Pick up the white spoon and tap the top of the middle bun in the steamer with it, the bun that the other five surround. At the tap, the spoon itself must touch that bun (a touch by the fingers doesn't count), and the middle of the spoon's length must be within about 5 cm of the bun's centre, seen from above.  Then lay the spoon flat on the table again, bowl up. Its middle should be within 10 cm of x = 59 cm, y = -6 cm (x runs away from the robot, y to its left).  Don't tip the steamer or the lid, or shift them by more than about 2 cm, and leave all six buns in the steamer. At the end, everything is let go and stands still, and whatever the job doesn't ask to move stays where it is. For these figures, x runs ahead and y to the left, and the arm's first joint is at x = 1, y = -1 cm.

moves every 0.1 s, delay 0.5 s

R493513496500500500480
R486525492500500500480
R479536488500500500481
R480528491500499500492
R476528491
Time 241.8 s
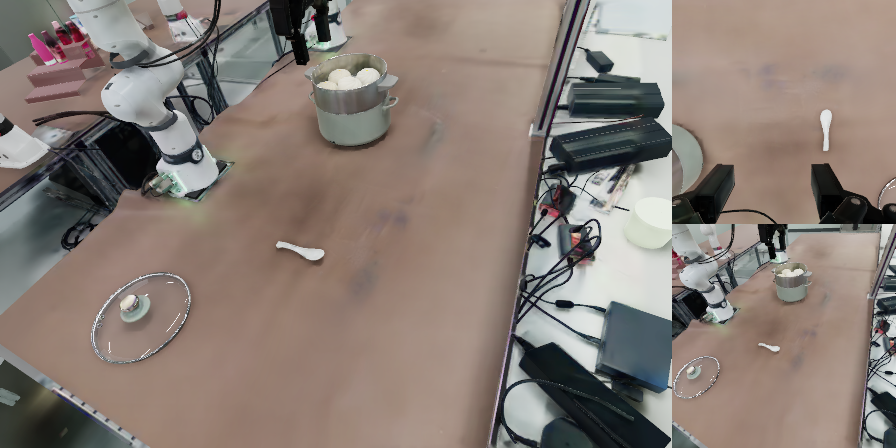C547 R479572425502600500455501411064e372520478

R474528492
R471532491498498498500
R475524493498498498500
R473526493
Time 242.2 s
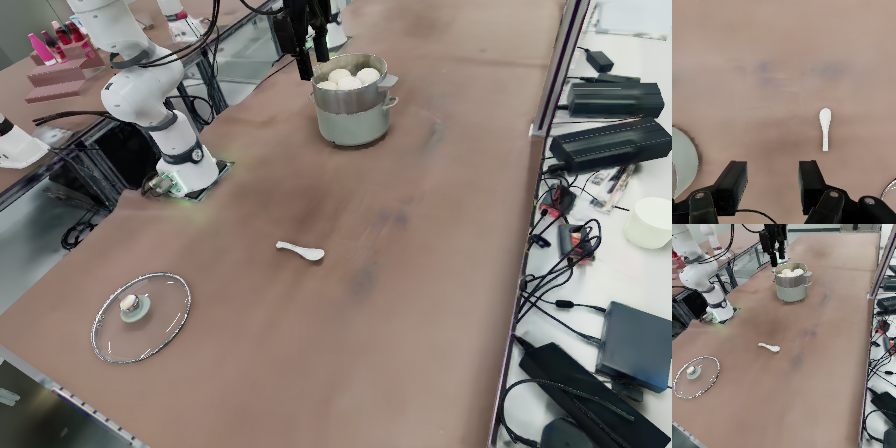C547 R477581423500600501454502411045e371520478

R473527492
R472533490
R476524493
R476526493
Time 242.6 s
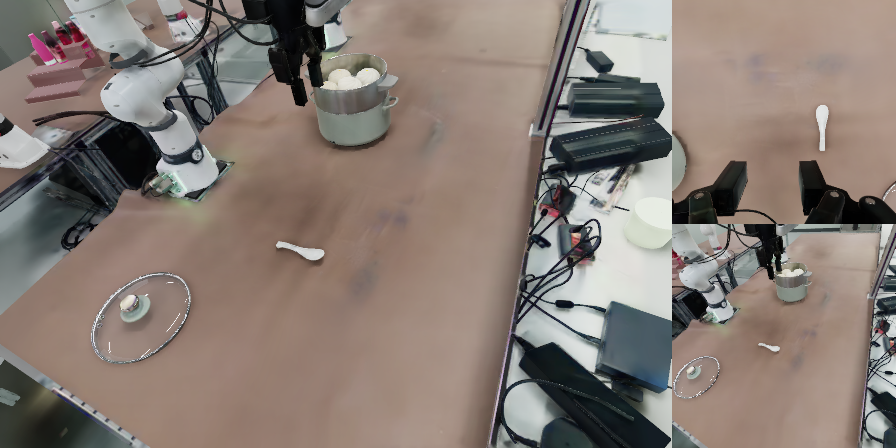C547 R472591420500600502454502411045e368520478

R476527493
R474532491
R478524493
R477526493498498499500
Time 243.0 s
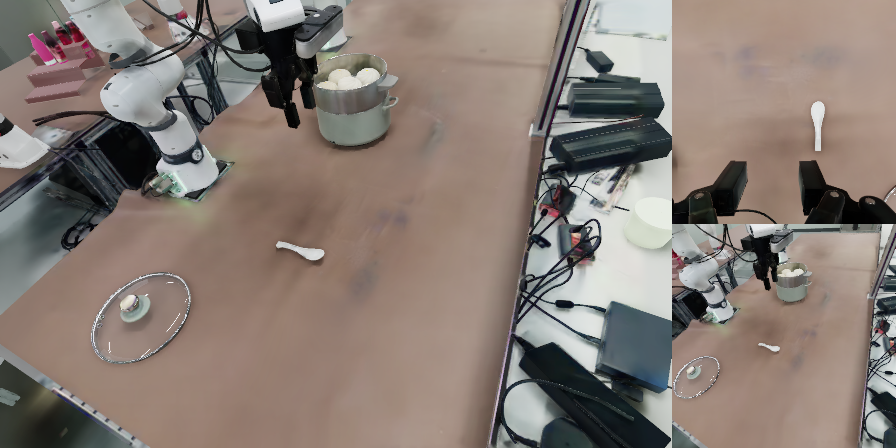C547 R467599417501600502455502411045e364519479

R477527492
R476532491
R480523493
R479526493
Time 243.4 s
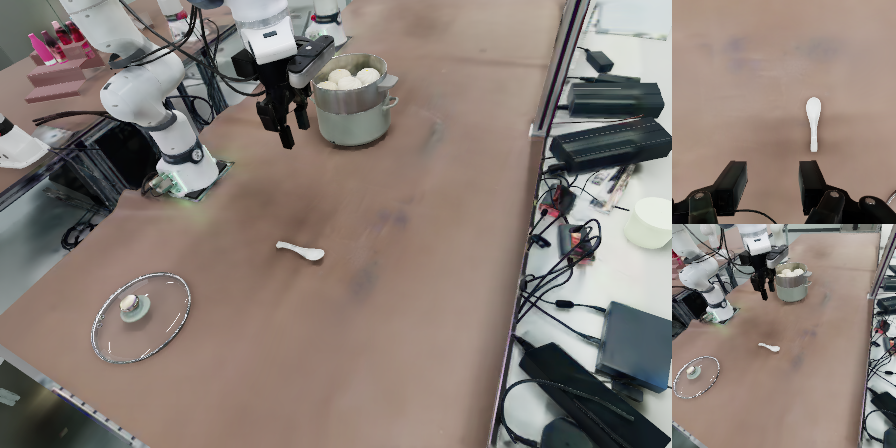C547 R462609415501600502455502411045e362519479

R480528492
R478534491498498499500
R482525493
R483528492
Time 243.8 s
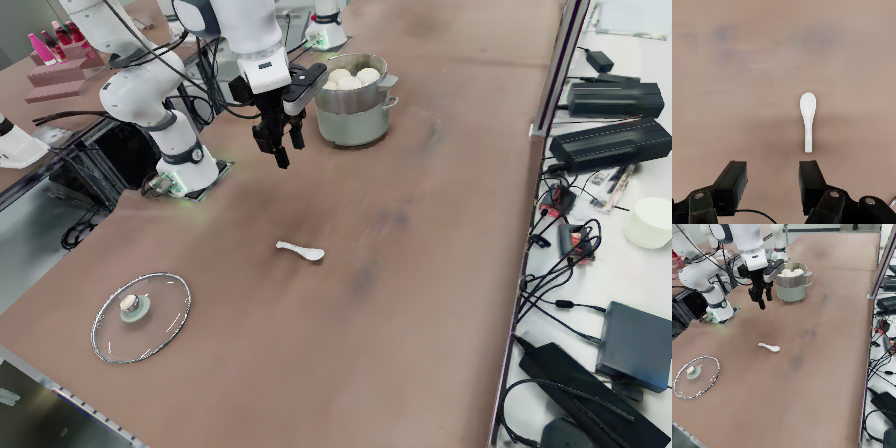C547 R457621412500600502455501411045e361519479

R484531491
R483538488
R487530490
R487534489
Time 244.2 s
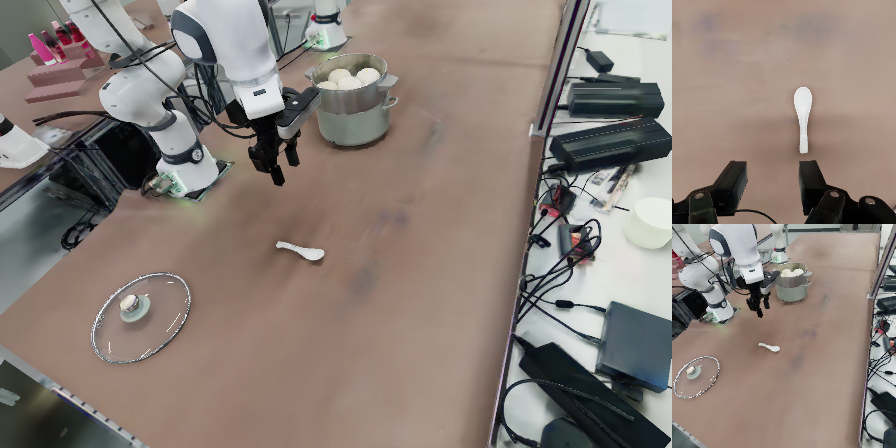C547 R452629411500600501455501411045e361519478

R489536489499498501500
R488542489
R490532491
R491535492
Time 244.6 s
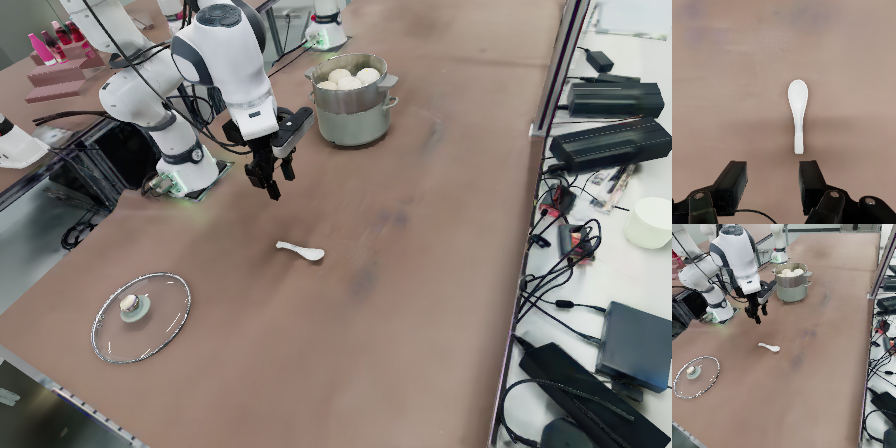C547 R447640409501600501455501411045e362519477

R493537492
R493540493
R495533494
R496530495
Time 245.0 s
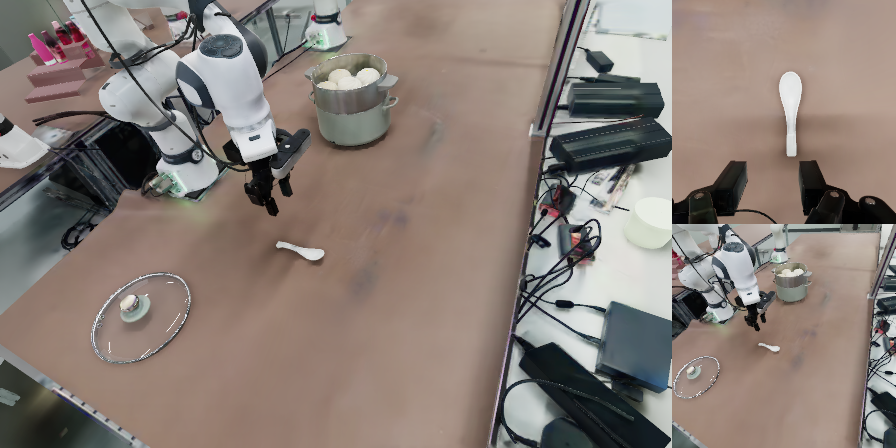C547 R444649407500600500456500410045e365520475

R499526496
R500523497
R500520497
R500517497
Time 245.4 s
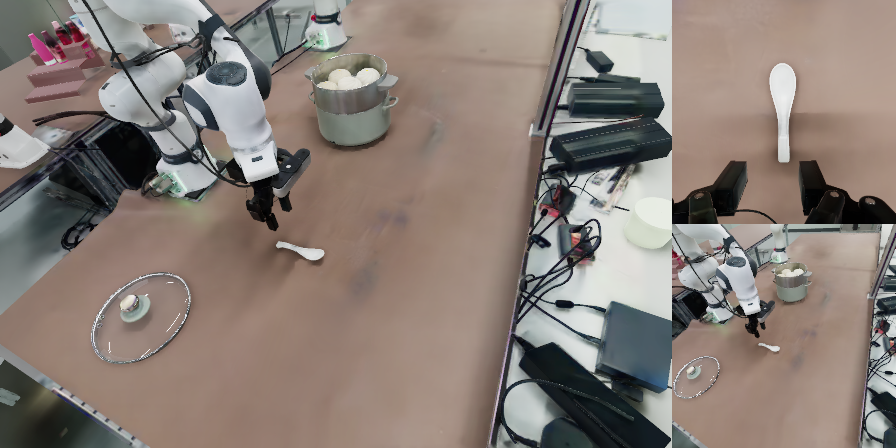C547 R442660406499600500457499410045e371521472

R500514498
R500512498
R500511498
R500511499
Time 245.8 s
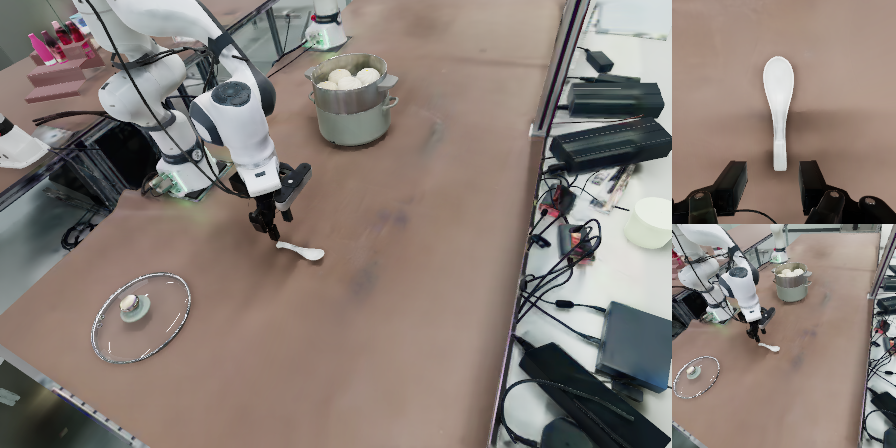C547 R441667405498600500457499410045e376523470

R501511499
R501508499
R501505499
R502503500
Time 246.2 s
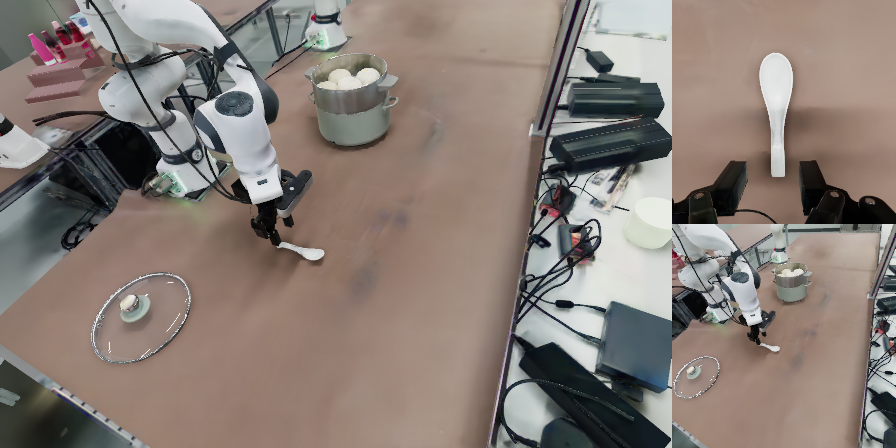C547 R440672405498600500457499410045e379524468

R502501500
hold
hold
hold
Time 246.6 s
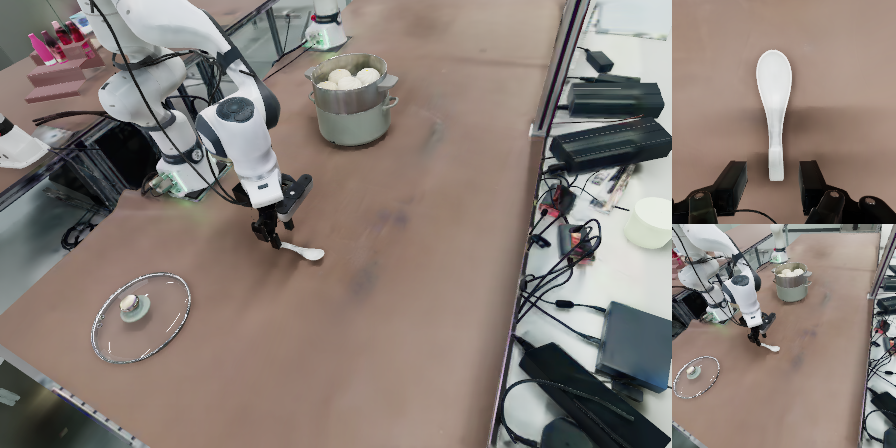C547 R440674404498600500457499410045e381525467

hold
R501507500
R501512500
R500516499
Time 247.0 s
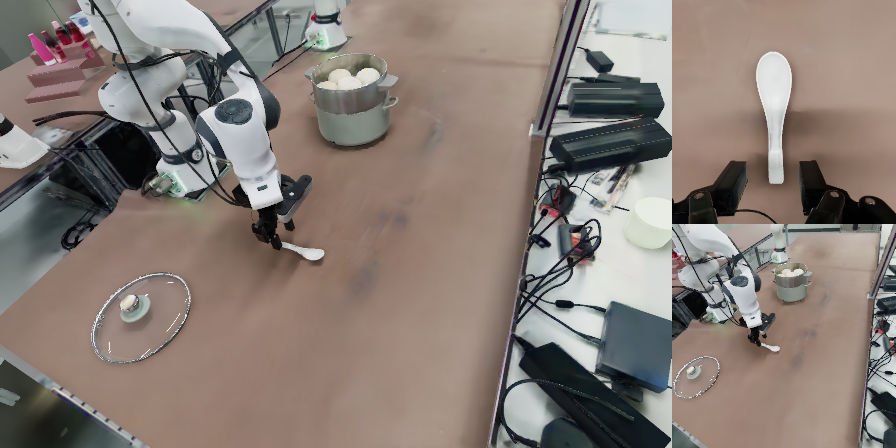C547 R440674404500600500457500410045e381525467

R500517498
R500515498
R500513498
R501511498
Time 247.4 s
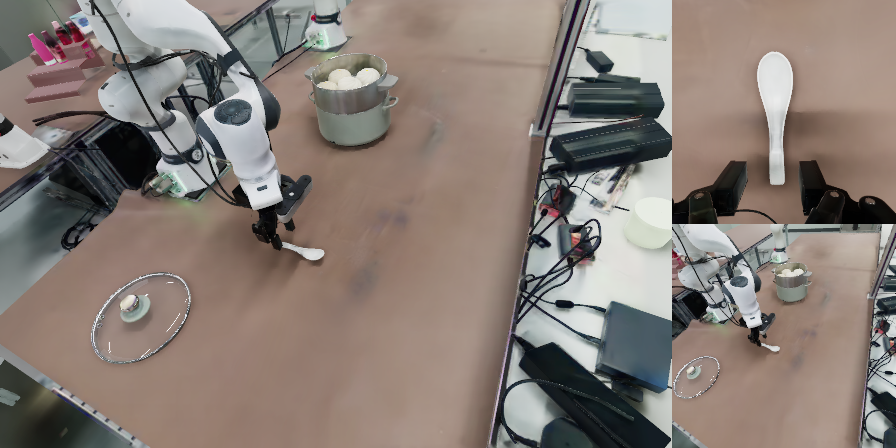C547 R440675405500600500457500410045e381525467

R502510497
R502508497
R502505497
R503503497
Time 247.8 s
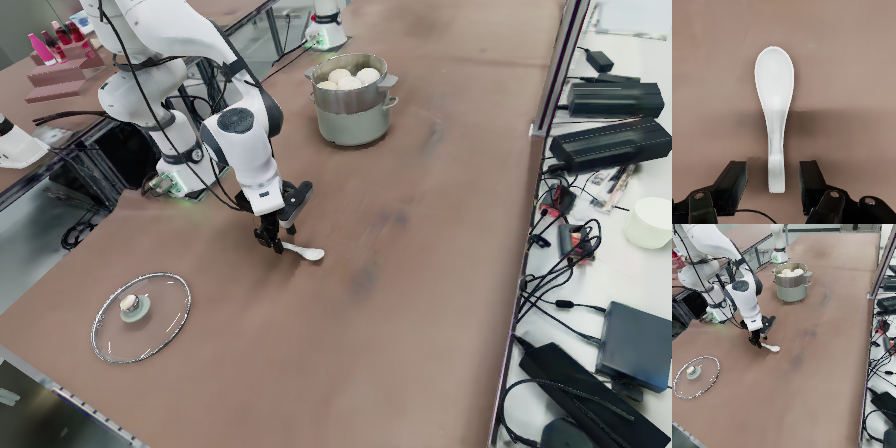C547 R440680405500600500457500410045e384527465

R503501497
R503500497
R503499497
R503499497
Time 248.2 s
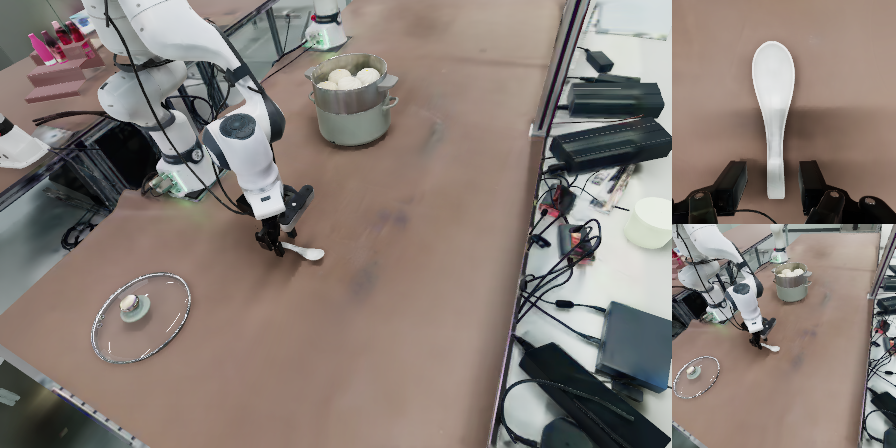C547 R440683405500600500457500410045e386528464

R503499497
R503499497
R502500497
R501501498
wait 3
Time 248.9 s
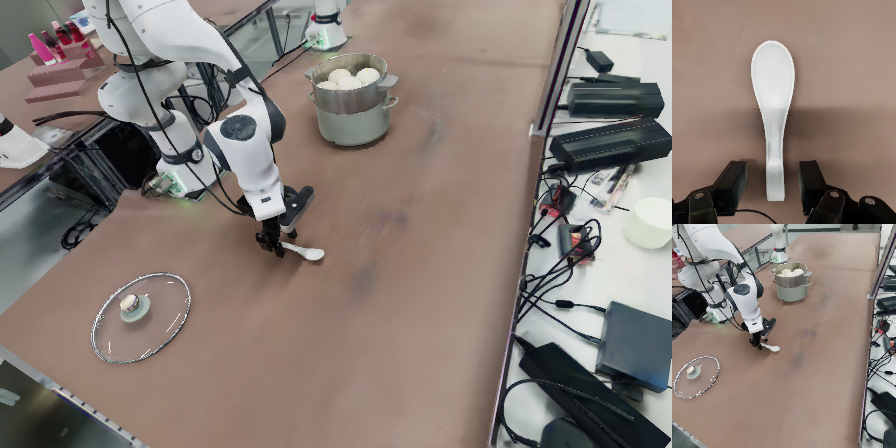C547 R440683405500600500457500410045e387528464

hold
hold
hold
hold
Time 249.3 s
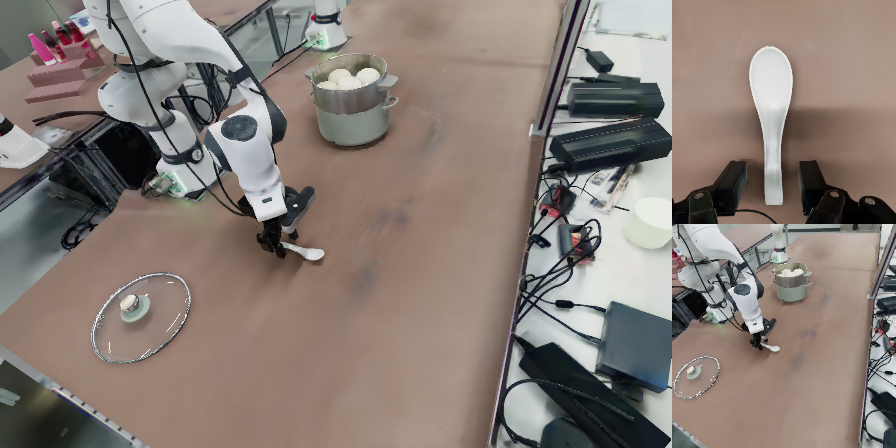C547 R441683404500600500457500410045e387528463

hold
hold
hold
hold
hold
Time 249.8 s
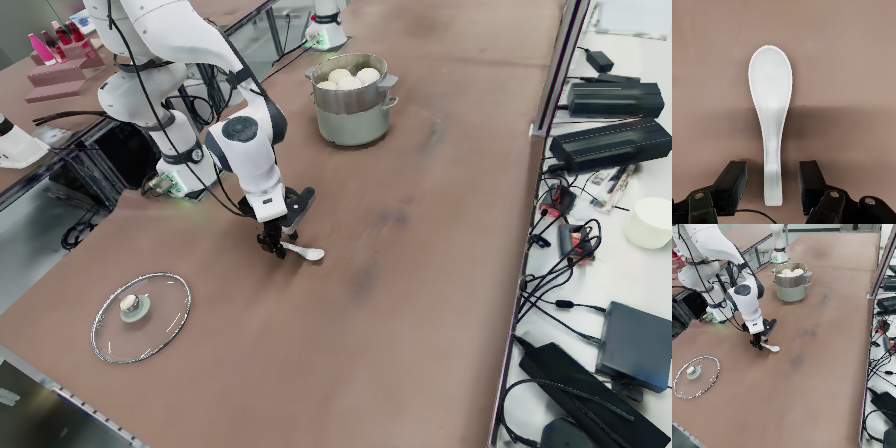C547 R441683404500600500457500410045e388529463

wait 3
R500499501500499500460
R500499501500499500460
R500499501500499500460
R500499501500500500467
R500499501500500500478
R500499501500500500486
R500499501500500500486
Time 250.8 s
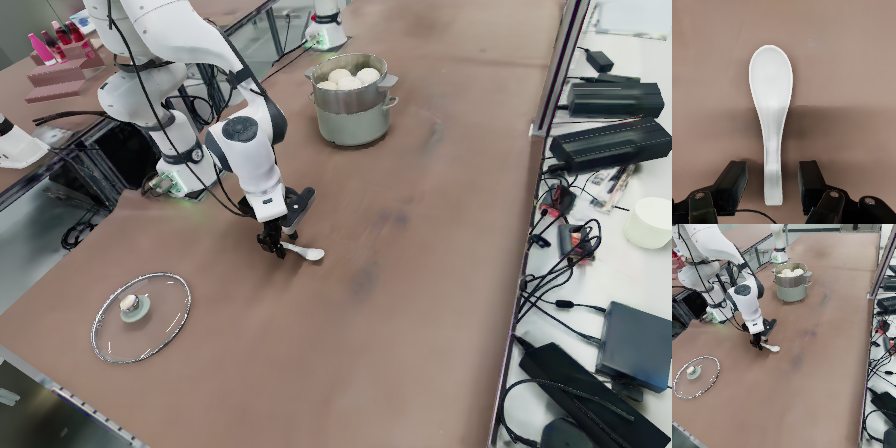C547 R440683404500600500457500410039e388529463

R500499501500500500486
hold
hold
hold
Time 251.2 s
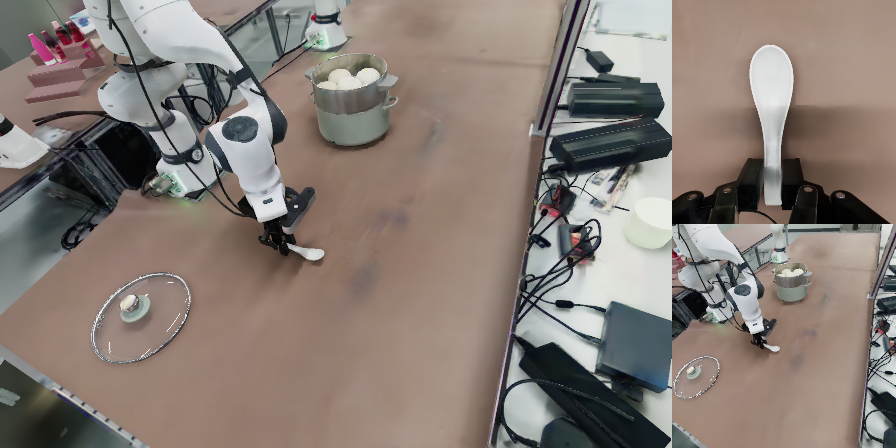C547 R440683404500600500458500409015e386528464

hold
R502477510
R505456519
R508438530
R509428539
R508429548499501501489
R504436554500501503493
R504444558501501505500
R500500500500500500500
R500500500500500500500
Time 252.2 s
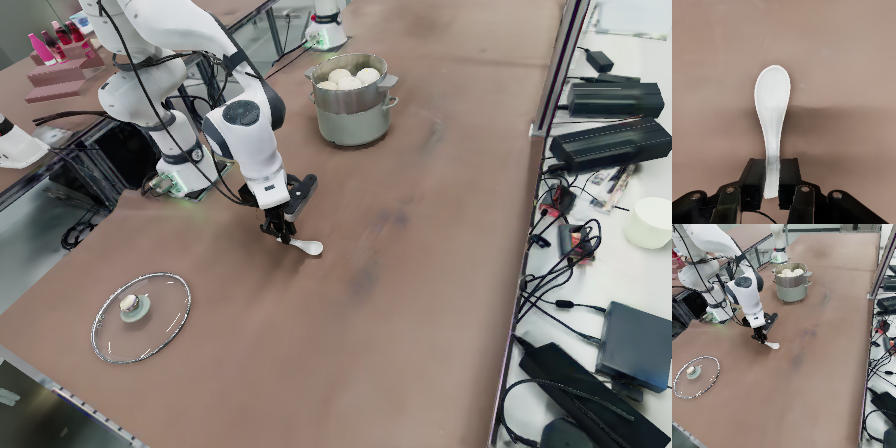C547 R444670410499600502459501409007e379524469

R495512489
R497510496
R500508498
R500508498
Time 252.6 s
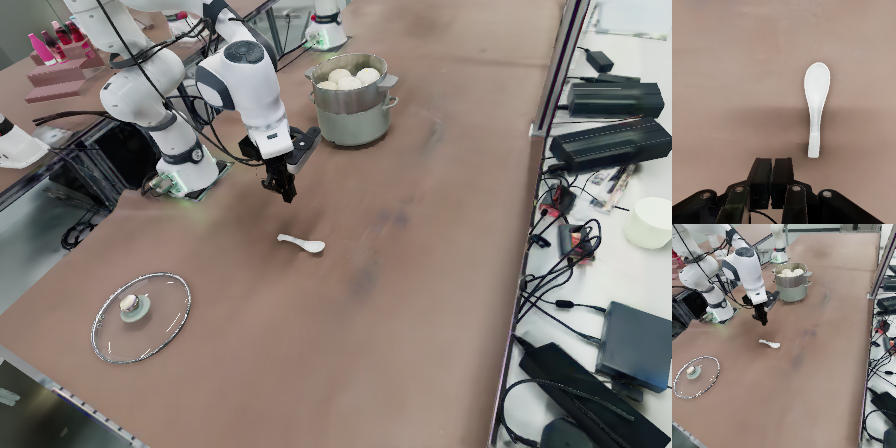C547 R448653423497600505459503409000e367520477

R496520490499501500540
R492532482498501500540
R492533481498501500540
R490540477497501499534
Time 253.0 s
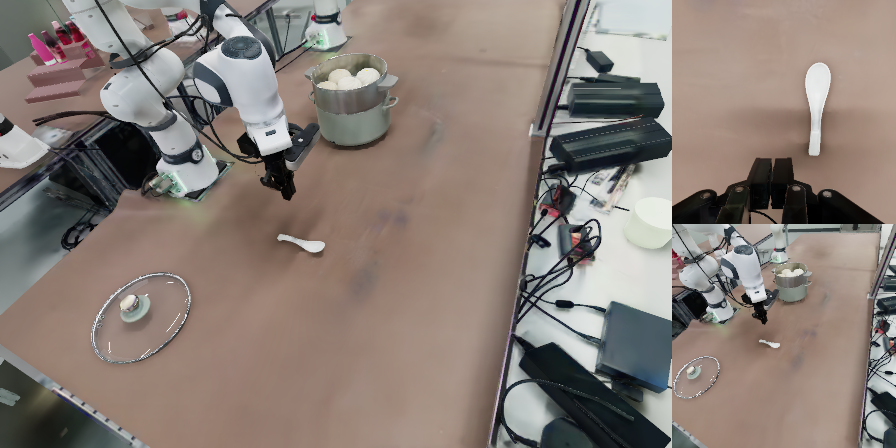C547 R447653422498600505459503409000e365519477

R490544476497502499526
R492538480497501498517
R492540482498501499508
R494538484498501499500
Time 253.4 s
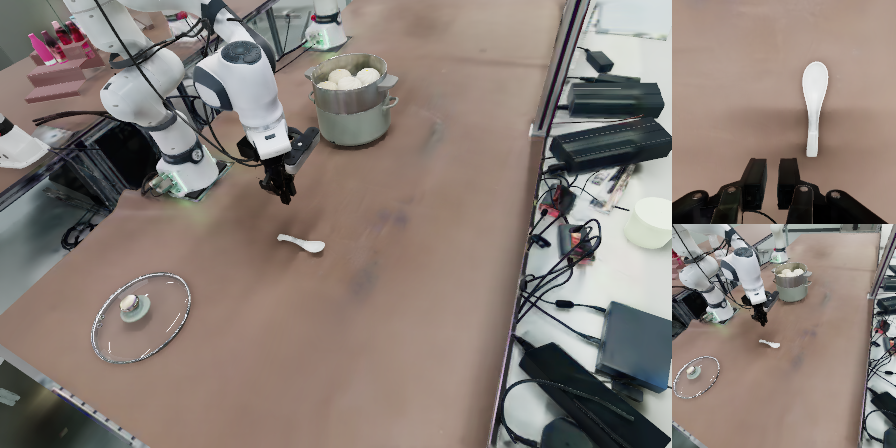C547 R446656421497600504459503409014e367520476

R495537485
R496529488
R497526490
R499523492
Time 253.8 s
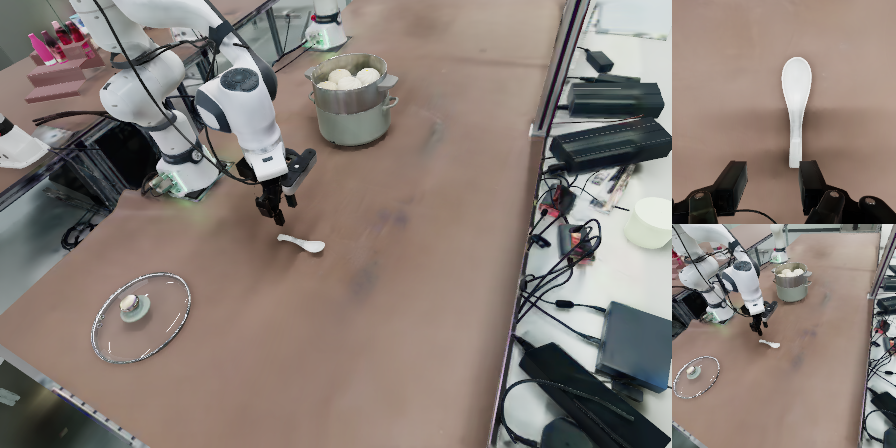C547 R442667415498600502458501409045e374522472

R500521492
R501520493
R501519493
R502517494
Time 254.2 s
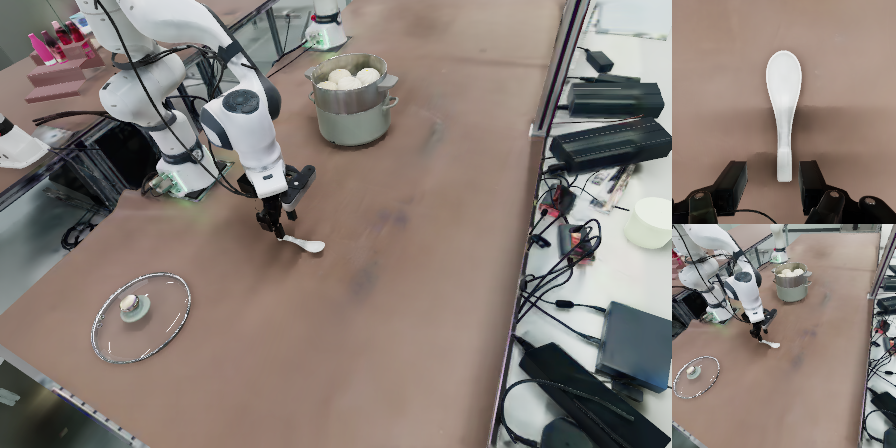C547 R441675412498600501457500410045e380524469

R502516494
R502516494
R503515494
R503512494
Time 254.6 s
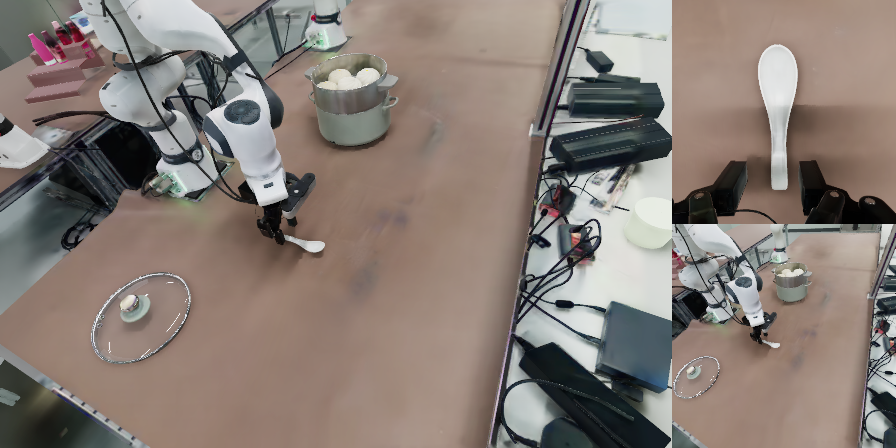C547 R440679412498600501457500410045e383525468

R503510494
R504508494
R504506494
R504506494
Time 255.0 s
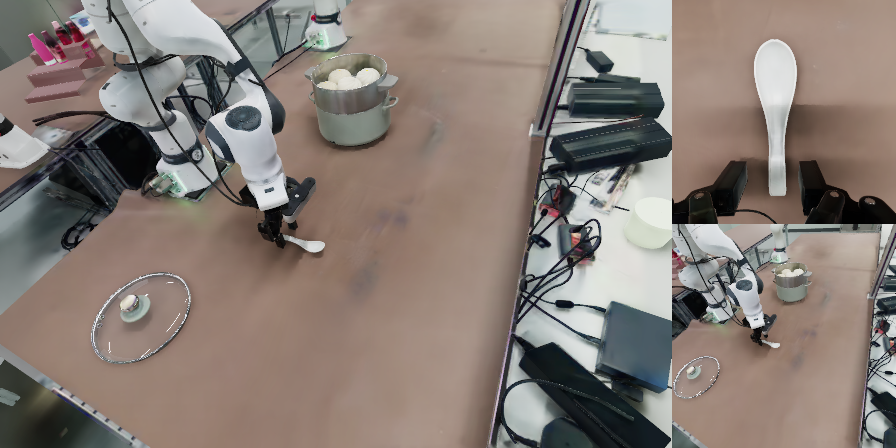C547 R440682412498600501457500410045e385527467

R504506494
R504506494
R503505496
R502503497
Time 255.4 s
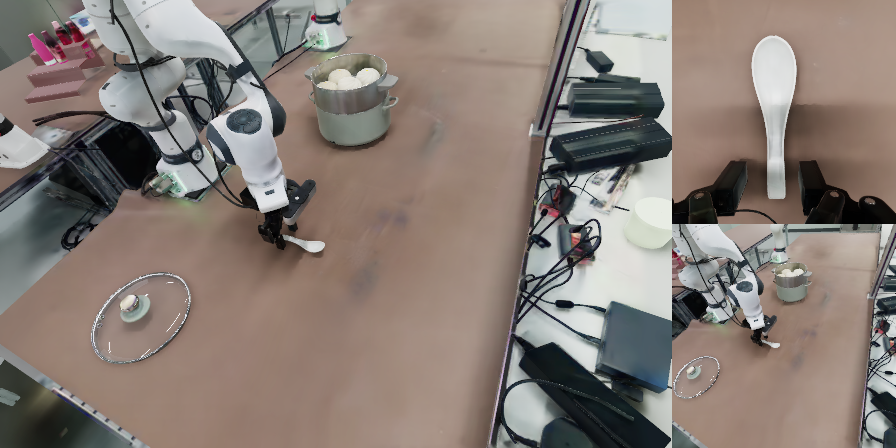C547 R440683411498600501457500410045e386527466

hold
hold
R500498501
R499498501
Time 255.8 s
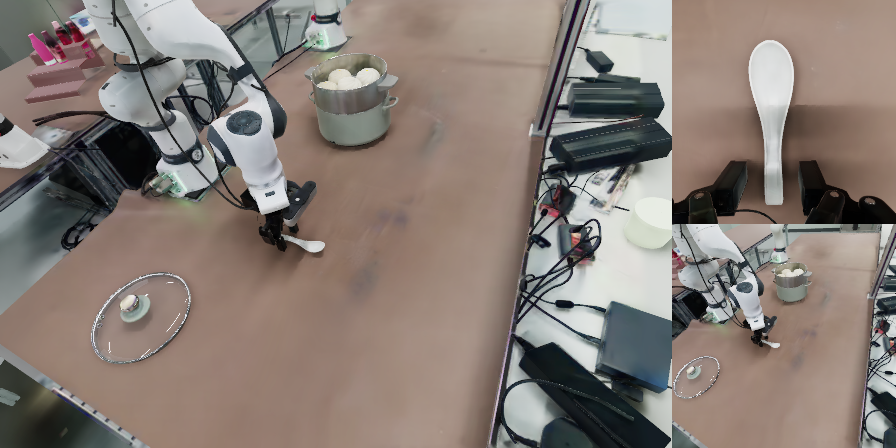C547 R440685410499600501457500410045e387528465

R499498501
R499498501
R499498501
R499498501
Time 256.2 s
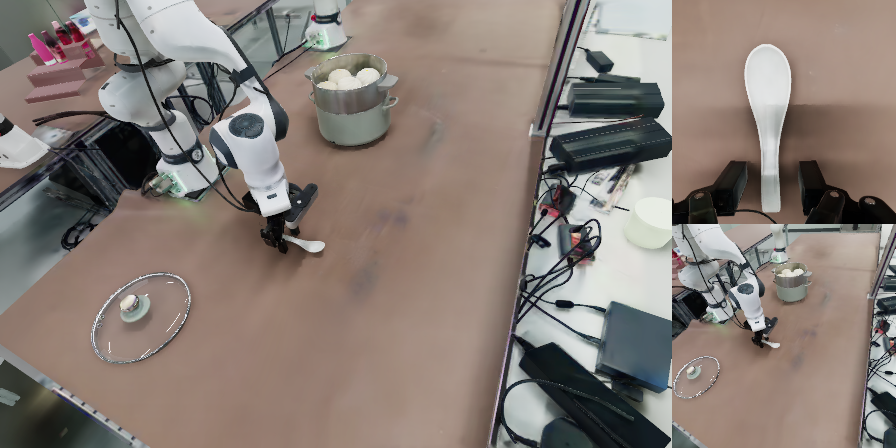C547 R441685410499600500457500410045e388528465

R499498501
R499498501
R499498501
R499498501
R499498501
R499498501
R499498501
R499498501
R499493503499500499500
R498489504499500498500
R498490504
R496492505
R495496504
R495499504
R495500503
R496501502
R497500502
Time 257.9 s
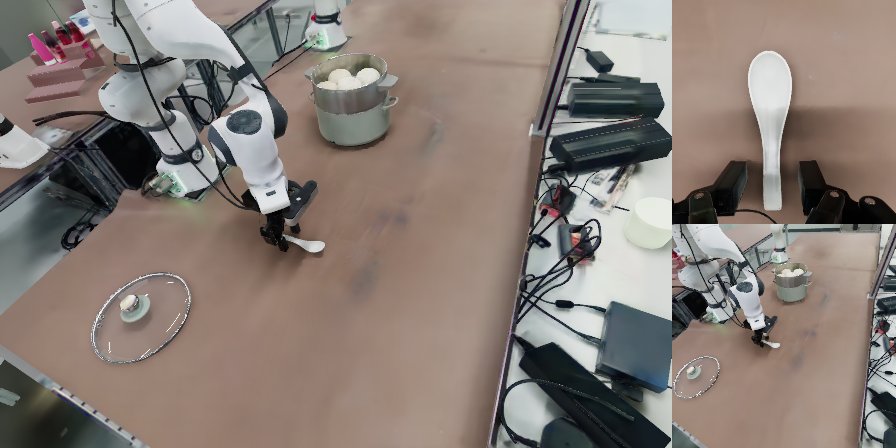C547 R442683410500600500457500410045e387528466

R498499501
hold
hold
hold
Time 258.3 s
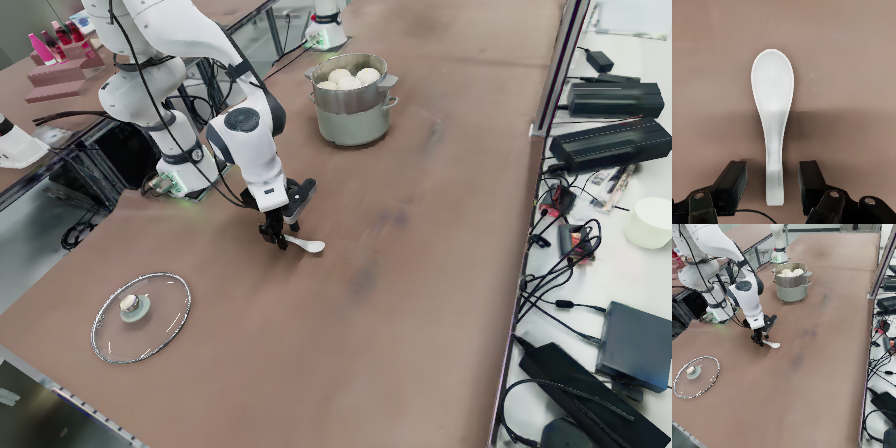C547 R441683410501600500457500410045e386527466

hold
hold
hold
hold
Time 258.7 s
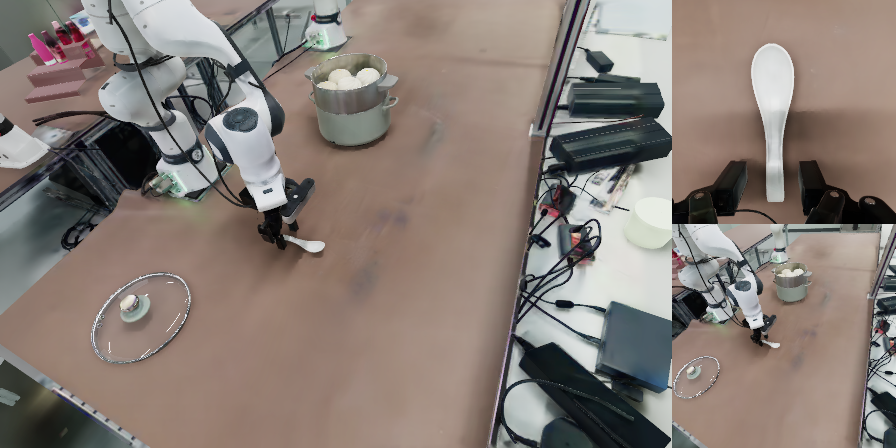C547 R440683411501600500457500410045e385527466

hold
hold
R500502499
R501503498
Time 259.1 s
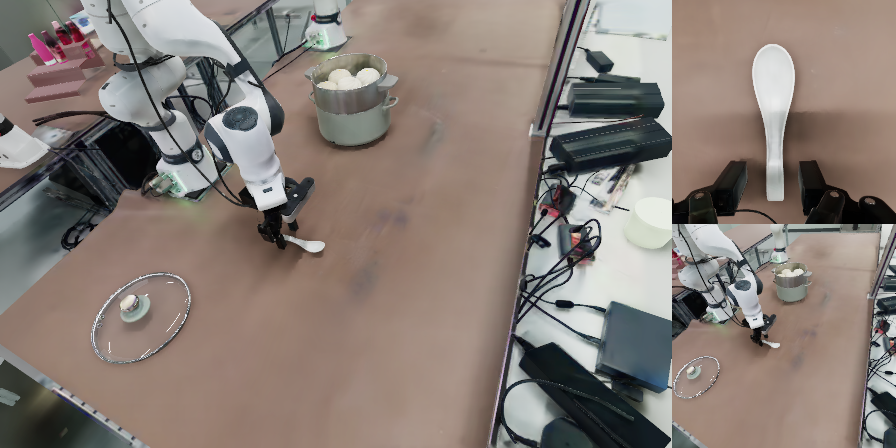C547 R440682411501600500457500410045e385527466

R501503498500501500460
R501503498500501500460
R501503498500501500460
R500503498500501500468
R500504499500500500478
R500504499501500500486
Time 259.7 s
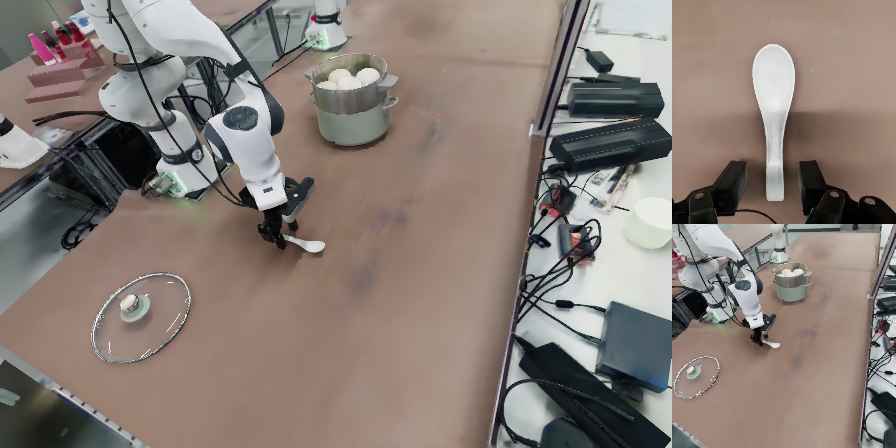C547 R440682411501600499457500409044e385527467

R500504499501500500486
R500504499501500500486
R500504499
R500504499
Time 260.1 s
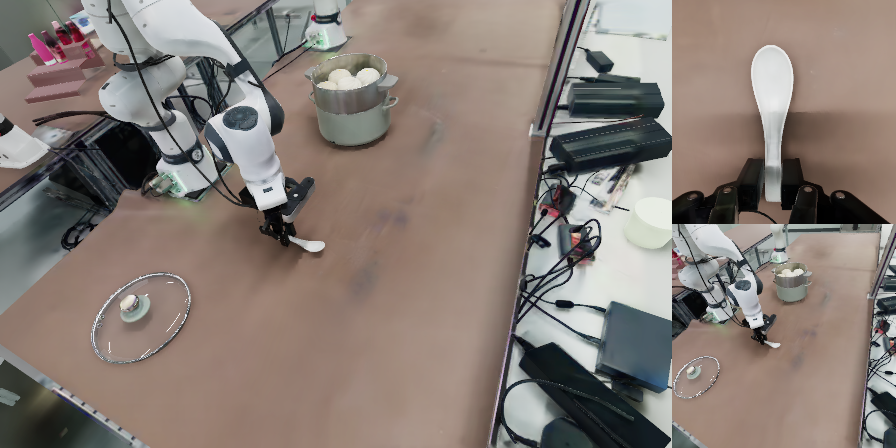C547 R441682411501600499457500410015e385527467

R500503499
R500503499
R500503499
R500503499
R500503499
R500503499
R500503499
R500503499
R500503499
R500503499
R503482507
R505461515
R508442527
R512425537
R509436532
R506438538500500501490
R503442543501500504490
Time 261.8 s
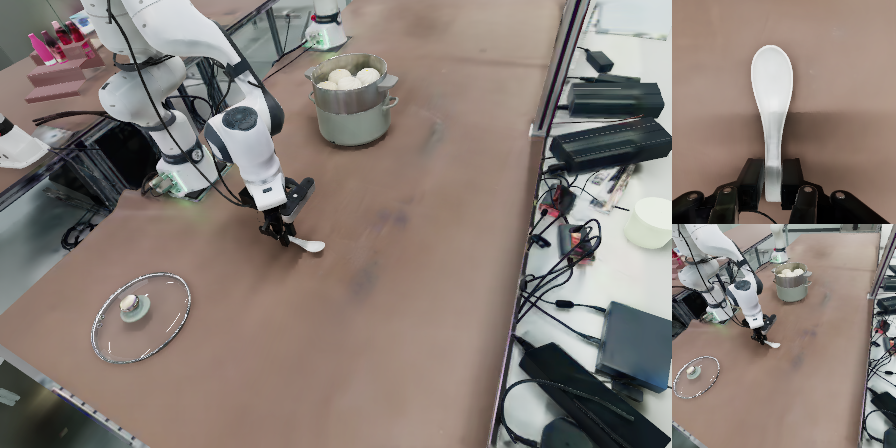C547 R440682411500600500457500410015e383525468

R504442552502500506490
R509439558502500507490
R512439559501499507490
R514440558501499507490
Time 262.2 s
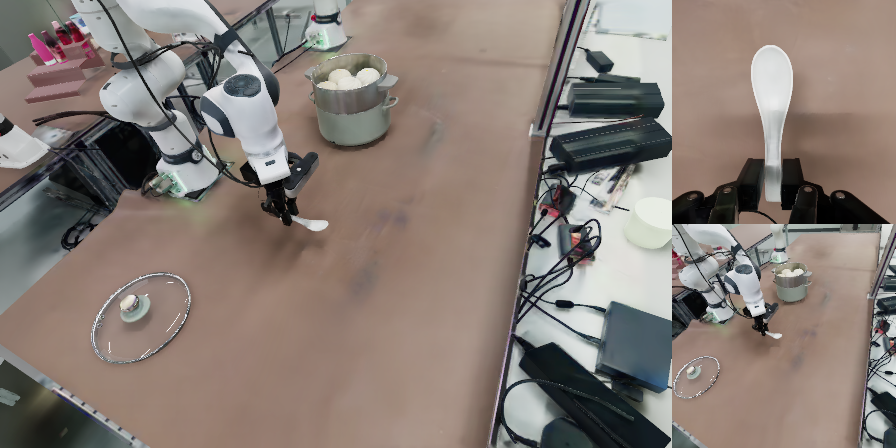C547 R445665419501600501457501410015e372521474

R514444558501500507490
R514447558501500508490
R513454555501500507490
R513459551502501506490
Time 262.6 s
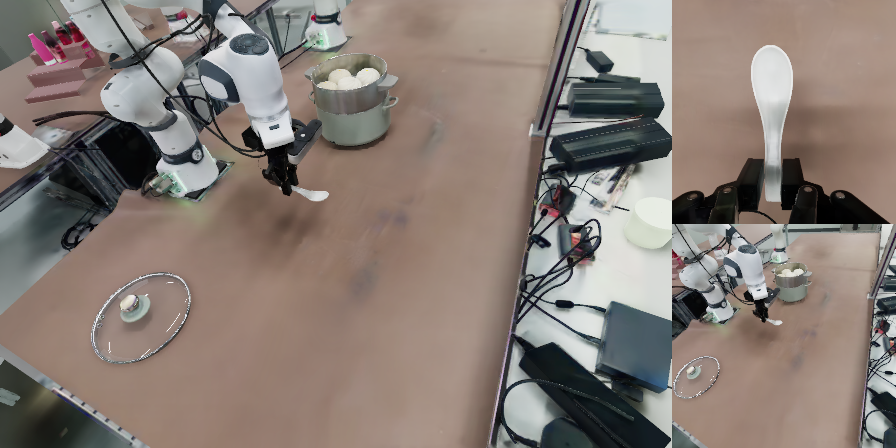C547 R447653433495600505457502410015e363519479

R512463548502501505490
R508472533502501504490
R508473533502501504490
R508474536502502504490
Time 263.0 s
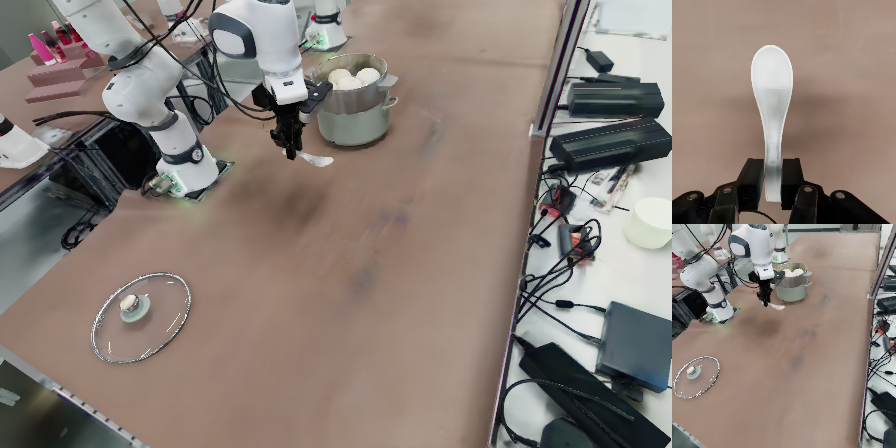C547 R452638452486599506458500409015e358518484

R511472542502502505490
R510477534501501504490
R511478536502501504490
R512480539502501505490
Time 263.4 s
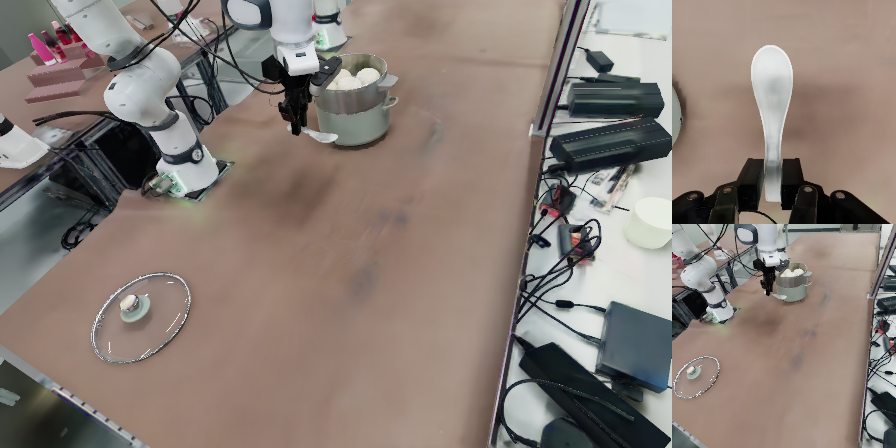C547 R455632463483598508458500409015e358518485

R514479544502502506490
R512482535502501506490
R514483537502501506490
R514484539502501506490
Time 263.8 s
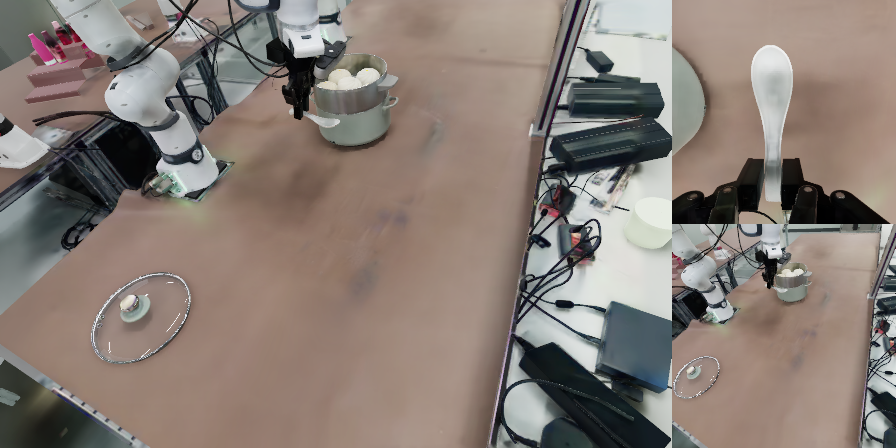C547 R457627472480598509458500409015e359518486

R515483544502501506490
R512485535501501505490
R513485538501501506490
R513485540502501506490
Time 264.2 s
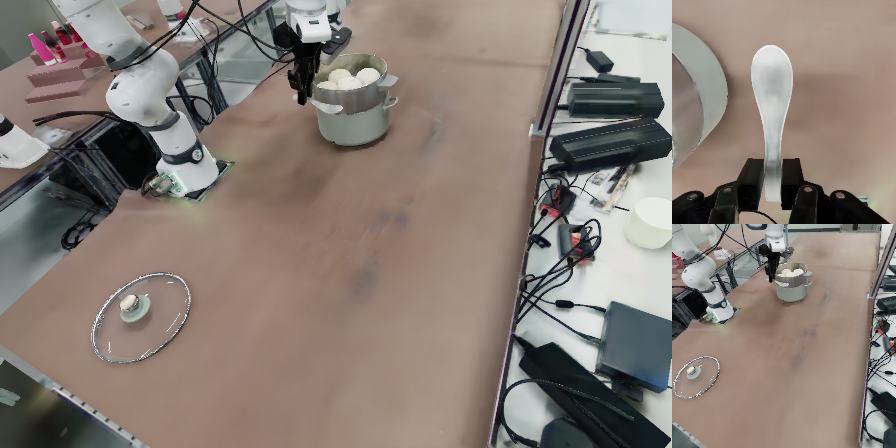C547 R460623484476597511458500409015e362519487

R514485546502501507490
R512487536501501505490
R513488538501501506490
R513489541502501506490
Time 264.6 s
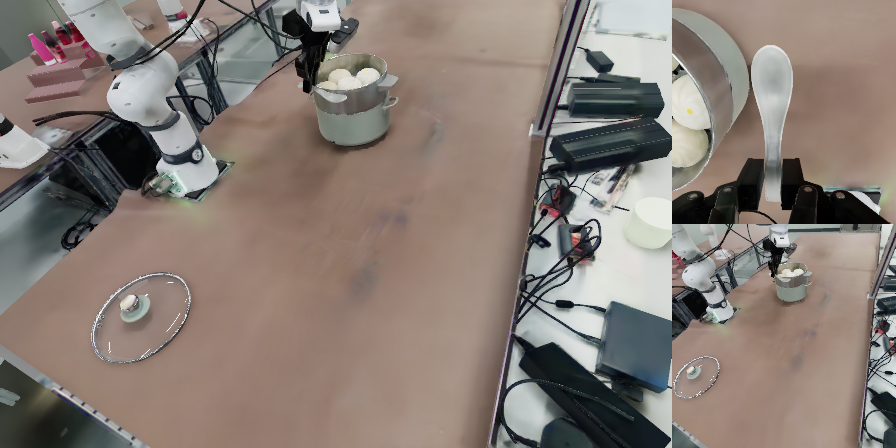C547 R463621494473596513458500409015e366519487

R514489547502502506490
R512490537501501505490
R512492538501501505490
R512492541501501505490
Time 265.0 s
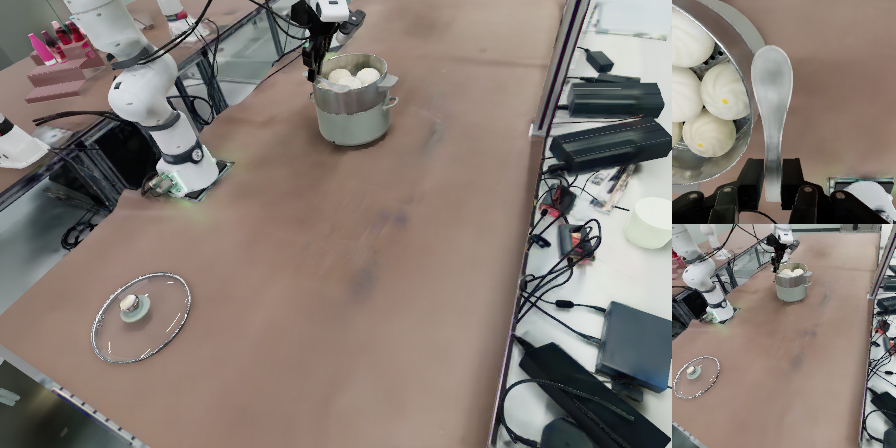C547 R466619506469594515458500409015e373520488

R513493544501501505490
R511492537500501504490
R510494534500501504490
R509494529499501503490
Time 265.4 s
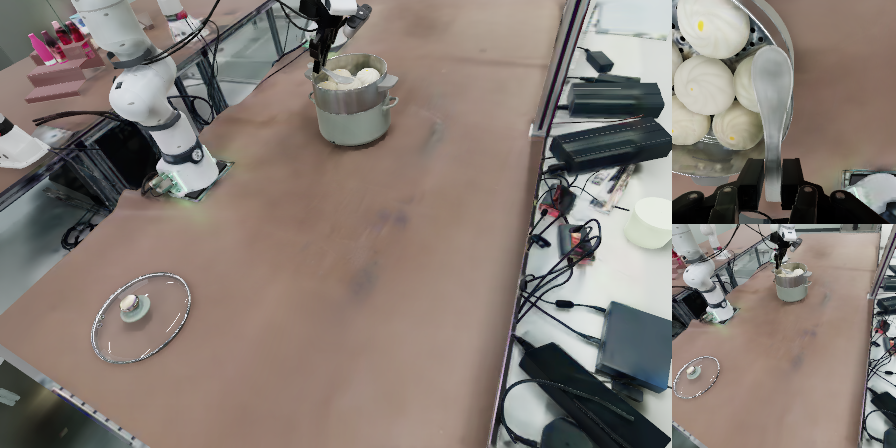C547 R469619517466593517458501409015e379522489

R507493526
R506493524
R505492521
R505492518
